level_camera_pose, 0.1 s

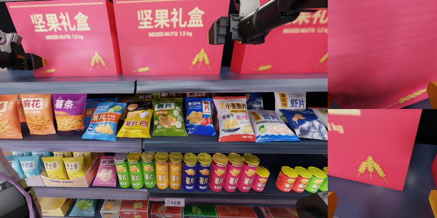R 203 -22 499, -20 24 95, 98 0 20, 93. L -557 42 637, 33 15 93, 94 4 -34, 93. Camera 111, -1 40 92, 100 2 0
R551495375480524595598500520093 L361511409533515593594504466093

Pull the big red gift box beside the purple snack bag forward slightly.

L358517411530518594595498470093
